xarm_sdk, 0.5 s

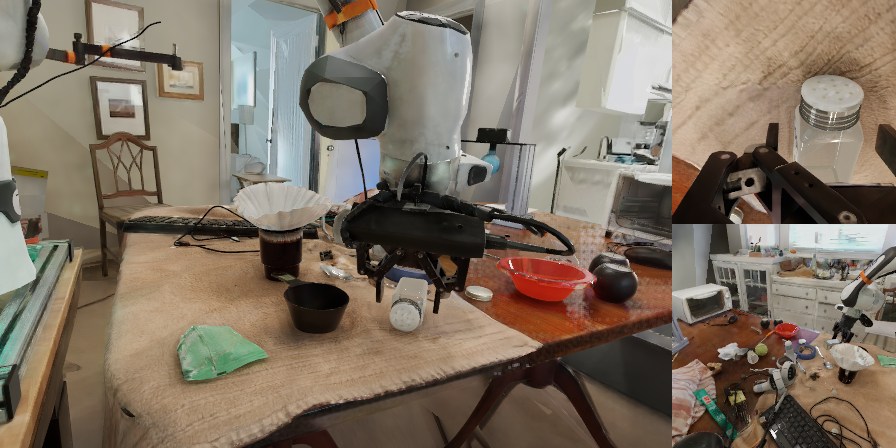R 525 -262 28, 20 19 -96, -70 71 0, 73. Camera 199 -655 243, 46 86 -22, 89 -45 6
arm.set_servo_cartesian([524.8, -261.7, 27.8, -179.9, 16.1, -135.4])
arm.set_gripper_position(705)

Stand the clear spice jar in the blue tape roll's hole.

arm.set_servo_cartesian([527.4, -261.6, 22.5, -180.3, 18.9, -135.0])
arm.set_gripper_position(708)
